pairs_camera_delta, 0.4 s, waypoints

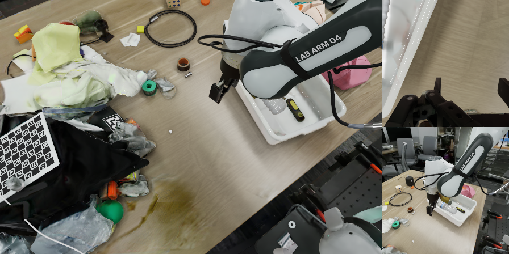R 99 -100 768, -6 42 91, -65 67 -35, 72. Camera 794, 0 -45 -89

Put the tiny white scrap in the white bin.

position x=-154 y=+74 z=+41 rotation rx=-1.9 ry=-3.4 rz=-15.3 grip=-1
